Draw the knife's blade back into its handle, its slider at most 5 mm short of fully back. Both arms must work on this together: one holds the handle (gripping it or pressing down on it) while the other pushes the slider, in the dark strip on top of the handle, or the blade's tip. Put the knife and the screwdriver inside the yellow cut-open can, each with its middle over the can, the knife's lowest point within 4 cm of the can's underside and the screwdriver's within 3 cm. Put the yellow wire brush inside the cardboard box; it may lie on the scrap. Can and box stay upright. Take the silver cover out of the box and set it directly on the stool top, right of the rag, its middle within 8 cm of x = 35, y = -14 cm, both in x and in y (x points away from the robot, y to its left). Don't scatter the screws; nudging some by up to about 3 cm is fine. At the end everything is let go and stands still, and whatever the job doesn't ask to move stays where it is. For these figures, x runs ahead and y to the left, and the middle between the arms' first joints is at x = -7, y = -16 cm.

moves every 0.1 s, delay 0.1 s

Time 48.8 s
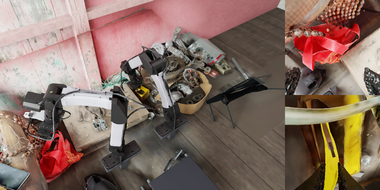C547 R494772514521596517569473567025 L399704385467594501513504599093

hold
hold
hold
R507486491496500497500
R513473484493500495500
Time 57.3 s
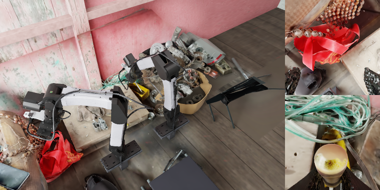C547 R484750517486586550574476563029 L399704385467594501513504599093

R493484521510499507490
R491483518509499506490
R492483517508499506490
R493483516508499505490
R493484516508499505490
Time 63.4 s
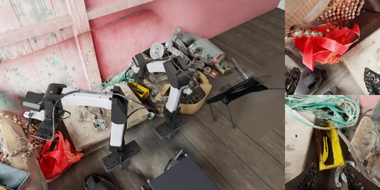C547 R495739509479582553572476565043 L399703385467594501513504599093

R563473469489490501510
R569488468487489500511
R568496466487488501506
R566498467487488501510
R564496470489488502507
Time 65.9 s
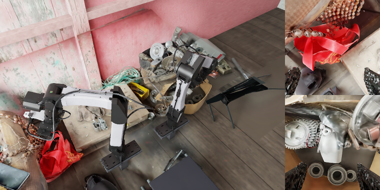C547 R580747501474591533573496569073 L399703385467594501513504599093

R497501496
R498501497
R499501498
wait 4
R503513505502499498500
R507525511504498496500
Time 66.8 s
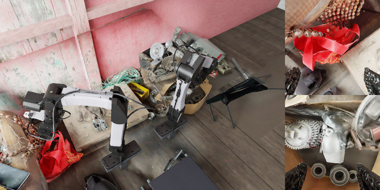C547 R579747501473591532573498569073 L399703385467594501513504599093

R506538511503497496500
R504546510502497497500
R501542509502497498500
R500536510502498498500
R499528510502498498500
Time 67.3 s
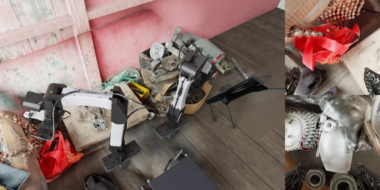C547 R579761500472591530572500569073 L399703385467594501513504599093

R496524509501497499500
R495517507501498499500
R496511506
R497506506
R498505506
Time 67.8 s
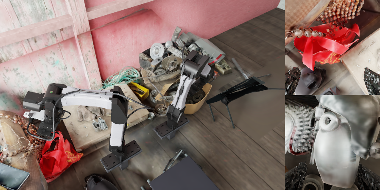C547 R578767501471591530571500570073 L399703385467594501513504599093

R497505506
R497505504
R498504502
hold
hold
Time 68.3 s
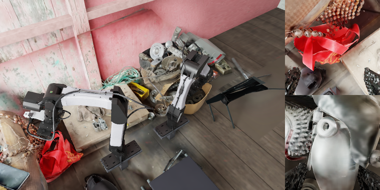C547 R578768502472591530570498571073 L399703385467594501513504599093

hold
hold
hold
R500500499500500500460
R500500499500499500460
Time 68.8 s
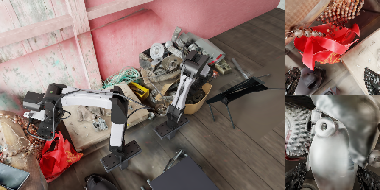C547 R578768503472591531571498571064 L399703385467594501513504599093

R499500499500499500460
R498500497499500501460
R498500497499500501460
R498500497499499501460
R500498487498498501490
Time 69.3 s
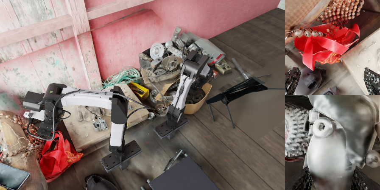C547 R578768503473591532570497571050 L399703385467594501513504599093

R502495478497497502490
R501491468496497504490
R500487458493499506490
R499473452489501506490
R495460449486503507490
R495443462488504504490
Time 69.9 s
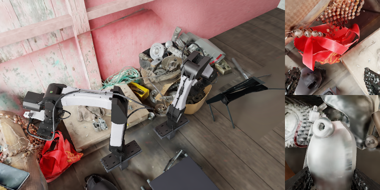C547 R579764497468589532570500572050 L399703385467594501513504599093

R502425485495504499490
R496420501502505493490
R481425503503506491490
R452449493500507495490
R434467490497506497490
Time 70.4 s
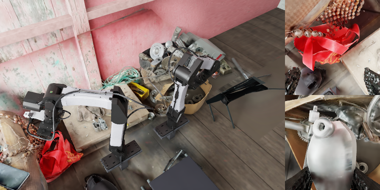C547 R577743492470590531573501569050 L399703385467594501513504599093

R428483487496507499490
R430488487497508498490
R434488495500507496490
R434487501503505496490
R433488509506501496490
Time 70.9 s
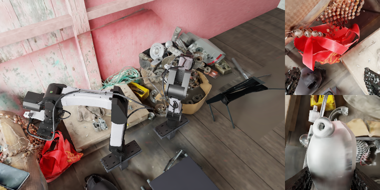C547 R541734486470592524568503573050 L399703385467594501513504599093

R432489514508498497490
R430490520510495498490
R428490524511492500490
R427492529510489500490
R424488535512487502490
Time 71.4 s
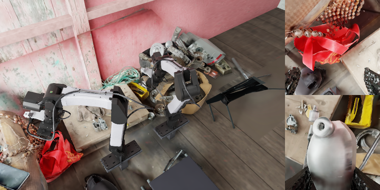C547 R510737481469594512551506586050 L399703385467594501513504599093

R420484540514485503490
R418484539513483505490
R416485540513483506490
R413485541513483507490
R414489541514485508490
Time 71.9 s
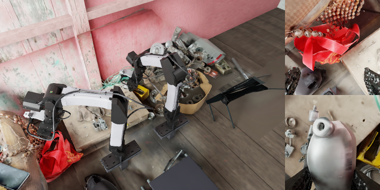C547 R481741486470595502527507596050 L399703385467594501513504599093

R415494540514486509490
R433504532512490509490
R447511526511494508490
R464510520509496506490
R470505519509498506490
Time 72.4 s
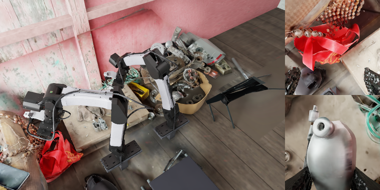C547 R459750491469595499512505599050 L399703385467594501513504599093

R475493521510499507490
R477485523511500508490
R479481523511500509490
R480481522510500508490
R481482522510500508490
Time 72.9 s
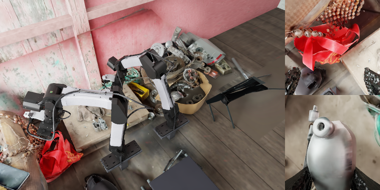C547 R457754491470595498510506599050 L399703385467594501513504599093

R481482521510500508490
R484484519509500507490
R490489514507500504490
R495493508504500502490
R499496504
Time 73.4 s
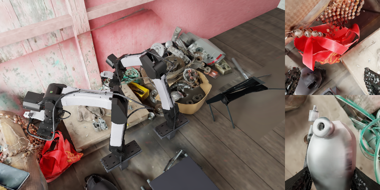C547 R452751495464593504510500599050 L399703385467594501513504599093

R500498502
hold
hold
R497508502501500501490
R494517504502500503490
R496526502501500502490
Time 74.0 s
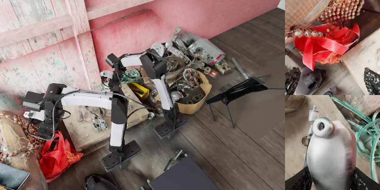C547 R451750497462592506510497599050 L399703385467594501513504599093

R501536498
R506539493497500496490
R507535492496500496490
R507529492497500497490
R508526491497500497490
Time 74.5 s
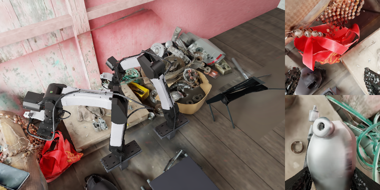C547 R450757498461592508510495599050 L399703385467594501513504599093

R508524491496500496490
R508521491496500496490
R508518491496500497490
R507516491497500497490
R507515491497500497490
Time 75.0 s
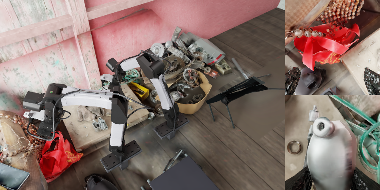C547 R450759498461592508510495599050 L399703385467594501513504599093

R508516491497500497490
R507514491497500497490
R504510494497500498490
R501505497
hold
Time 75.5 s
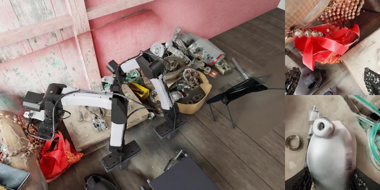C547 R452763496463593506510497599050 L399703385467594501513504599093

hold
hold
R500499499500500500522
R500499499500500500522
R500499499500500500520
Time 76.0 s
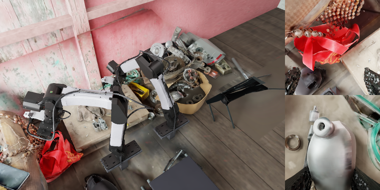C547 R452763496463593506510497599061 L399703385467594501513504599093

hold
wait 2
R509488494497501497500
R517476488494501494500
R513451494497507497500
R505426504502513502500
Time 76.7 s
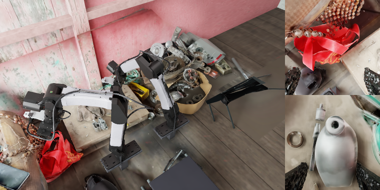C547 R454763494467594503510500600071 L399703385467594501513504599093

R505422489505520506490
R512432468506524505490
R525459438503527501483
R533484425500529498488
R531494426500529499483
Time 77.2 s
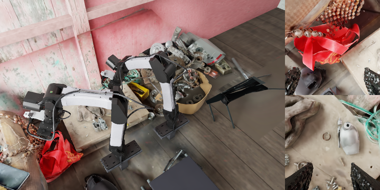C547 R456740480462592513528498596053 L399703385467594501513504599093

R524492434502529503488
R517494442504524506488
R514501446504519507493
R515513459504514505495
R515520470504511503500
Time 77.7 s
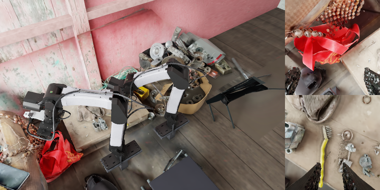C547 R465743446466592517544499590033 L399703385467594501513504599093

R512518484504509502500
R508513492504506503500
R502503501505505504500
R499497506505505504500
R496493509505505504500
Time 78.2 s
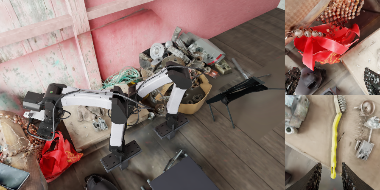C547 R471752436469593518547498588032 L399703385467594501513504599093

R497492509504504504500
R497493509504503503500
R498493509504503503500
R498493508504502503500
R498494506503502502500
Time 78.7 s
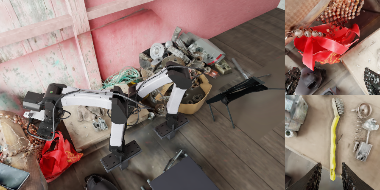C547 R471751437468592521549497587032 L399703385467594501513504599093

R499497504
R500499502
hold
hold
hold
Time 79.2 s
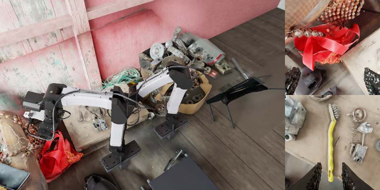C547 R470750438467591524550496587032 L399703385467594501513504599093

R494508500499500503500
R487516500499499505500
R489526500499499503500
R494533500
R498531500500499498500
R499526501
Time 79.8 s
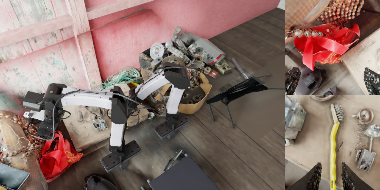C547 R468756438464590524550497587032 L399703385467594501513504599093

R499521501499499498500
R501519501499499497500
R503516501499499497500
R504513501499499497500
R504511500499499497500
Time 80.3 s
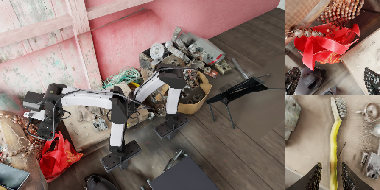C547 R467761438464590524550497586032 L399703385467594501513504599093

R504510500499499496500
R505510500499499496500
R505510500499499496500
R504508500499499497500
R503506499
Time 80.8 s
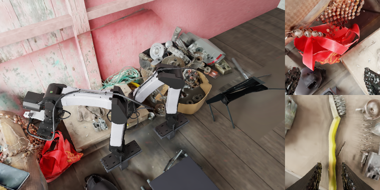C547 R468762439465591524550496586032 L399703385467594501513504599093

R502504498
R501502498
hold
hold
hold
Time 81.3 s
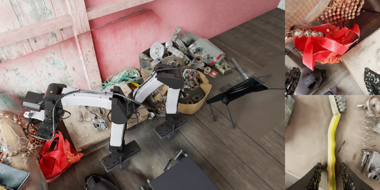C547 R468763438466591523549496587032 L399703385467594501513504599093

hold
R500500500500500500468
R500500500500500500468
R500500500500500500488
R500500500500500500490
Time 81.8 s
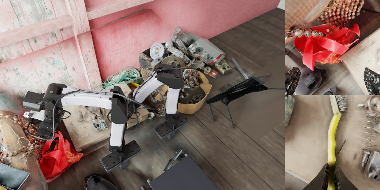C547 R468763438466591523549496587010 L399703385467594501513504599093

R500500500500500500490
R500500500500500500490
R514490501500501494490
R528480501501501488490
R527456504501505490490
R520433506501509495490
R514425520501520503490
R520429533502529506490
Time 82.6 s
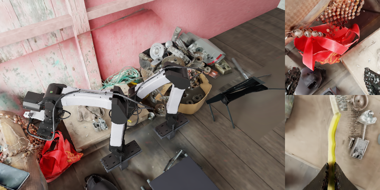C547 R473752439472593523552494585010 L399703385467594501513504599093

R539453546503538501490
R549470551503541498490
R552479552503543497490
R551478552503544498490
R553477549504544499490
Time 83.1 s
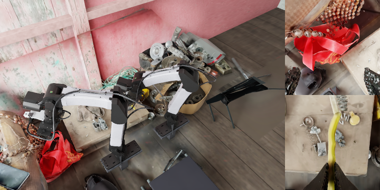C547 R484739456483593533585496553010 L399703385467594501513504599093

R554475548504543500490
R560475545505542500490
R564476542505541500490
R569477538505539500490
R573478535505537499490
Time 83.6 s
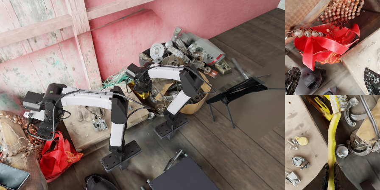C547 R504736476504593537600496499010 L399703385467594501513504599093

R576480532505535499490
R577482529505533498490
R578487525505529498490
R578490522505526498490
R579495518505523498490
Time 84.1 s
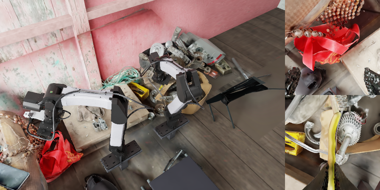C547 R535733490523592532586497448010 L399703385467594501513504599093

R577500515506520498490
R577507514507518498490
R577512516508517497490
R564525516507512497490
R551536516507508497490
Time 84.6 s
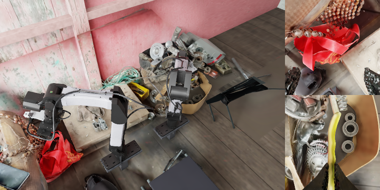C547 R569738494535590525561498420010 L399703385467594501513504599093

R530546512504503498490
R518549510503500498490
R510540509503499498490
R507532509504499498490
R506520510505499498490
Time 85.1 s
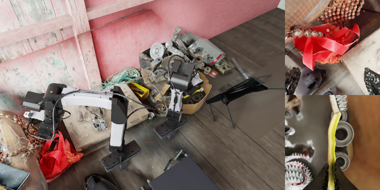C547 R578760492535592518556495417010 L399703385467594501513504599093

R505515510505499498490
R503512507503499499490
R501511504501500499490
R501506503
R501502503
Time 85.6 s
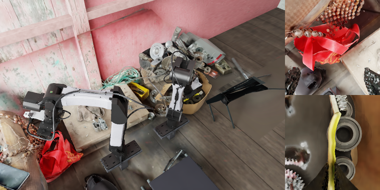C547 R579768492535592519556495417010 L399703385467594501513504599093

R501498504
R501498503
R501498502
R500499502
R500499501
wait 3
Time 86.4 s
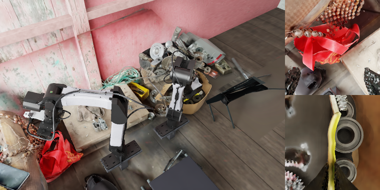C547 R579768493535591520556496417010 L399703385467594501513504599093

R501499500500500500519
R501499500500500500519
R501499500500500500515
R497499505502499501500
R497499506502499502500
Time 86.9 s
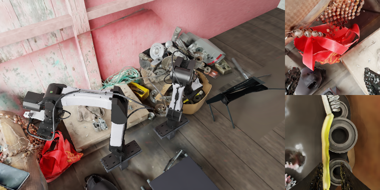C547 R580768491537591517555493417027 L399703385467594501513504599093

R497499506502499502500
R492489493496499504500
R487479480490499506500
R488456482491498506500
R493438487493497503500
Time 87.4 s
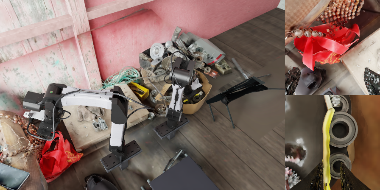C547 R578765490534593516556494417027 L399703385467594501513504599093

R489429493495492501500
R483429492494486501500
R465438491493476501512
R453445492493468500512
R442458490492462500516
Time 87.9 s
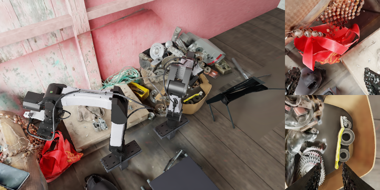C547 R573737496531591526568498427036 L399703385467594501513504599093

R439466488492459500510
R439471488492458500515
R440472489493458499510
R441470491495457499515
R441469492496457498510
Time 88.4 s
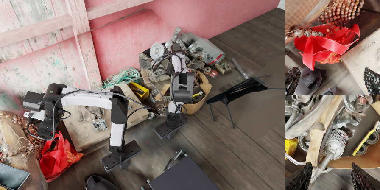C547 R548724496513592536596497473060 L399703385467594501513504599093

R442469492496457498515
R442470493496457498510
R446475494495460498514
R450478494495462497509
R458480494496468497510
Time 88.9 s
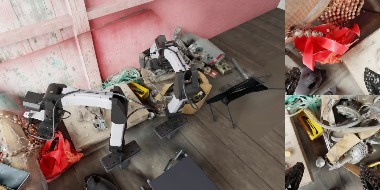C547 R523712497492592538596497527083 L399703385467594501513504599093

R464482495496472498506
R475486495497479498506
R482489495497484498500
R491493493497490497500
R497496493497494497500
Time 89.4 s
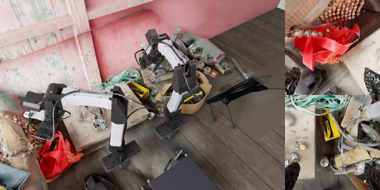C547 R510706499481592534584497554093 L399703385467594501513504599093

R502498493497497498500
R503498493497498498500
R503498494498498498500
R503498494498498498500
R503498495
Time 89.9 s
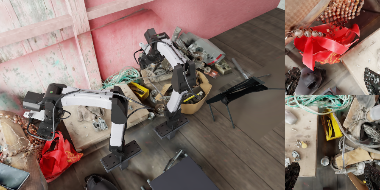C547 R509706498481593532582498557093 L399703385467594501513504599093

R502499497
R502500498
hold
hold
hold
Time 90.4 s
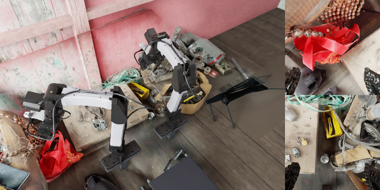C547 R509705496481593530581497558093 L399703385467594501513504599093

hold
hold
hold
hold
hold
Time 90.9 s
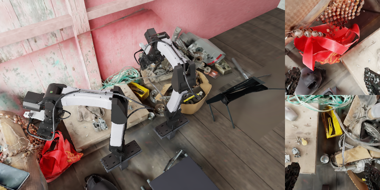C547 R509705496481593530581497558093 L399703385467594501513504599093

hold
hold
hold
hold
hold
